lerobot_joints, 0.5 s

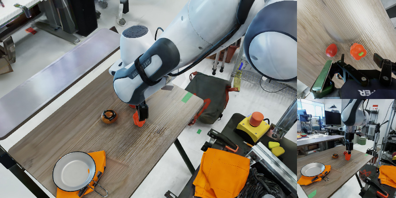R joints 4 38 -7 -111 8 148 -63, 615 -36 76, 0 1 -100, -81 58 1, 80. Camera 233 384 830, 40 -50 -77, -78 -63 0
{"j1.pos": 3.7, "j2.pos": 37.7, "j3.pos": -7.2, "j4.pos": -110.8, "j5.pos": 8.4, "j6.pos": 148.3, "j7.pos": -63.3, "grip.pos": 90}

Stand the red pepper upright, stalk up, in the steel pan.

{"j1.pos": 3.6, "j2.pos": 40.6, "j3.pos": -6.9, "j4.pos": -110.5, "j5.pos": 8.9, "j6.pos": 150.9, "j7.pos": -63.1, "grip.pos": 90}
